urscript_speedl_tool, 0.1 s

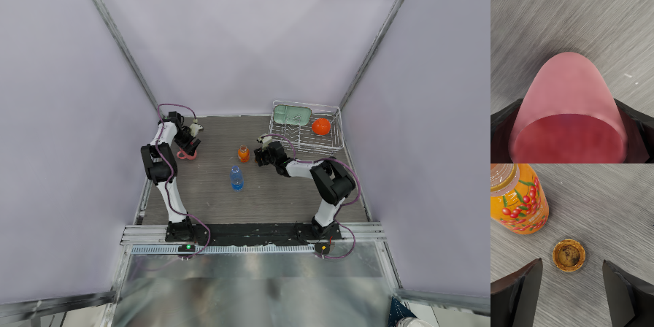R 67 886 561, -47 52 72, 84 0 55, 57. L -334 887 609, 24 94 23, 71 0 -71, 74. Camera 958, -2 87 50, 100 2 0

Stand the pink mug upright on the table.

speedl(in_tool([0.000, 0.000, 0.000, 0.00, 0.00, 0.00]), a=5) # right
rq_move(91) # right
speedl(in_tool([0.001, -0.002, -0.006, 0.02, 0.02, 0.00]), a=5) # left
rq_move(141) # left
